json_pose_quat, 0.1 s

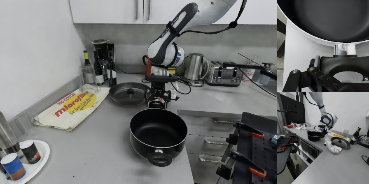R 557 -5 87, -22 36 -91, 85 52 1, 85. Camera 273 527 492, 54 -71 -45, -79 -61 1
{"arm": {"position": [0.557, -0.005, 0.087], "rotation": [0.188, -0.477, -0.852, -0.108], "gripper": 0.085}}

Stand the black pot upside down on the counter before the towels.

{"arm": {"position": [0.553, 0.021, 0.104], "rotation": [0.163, -0.560, -0.804, -0.114], "gripper": 0.044}}
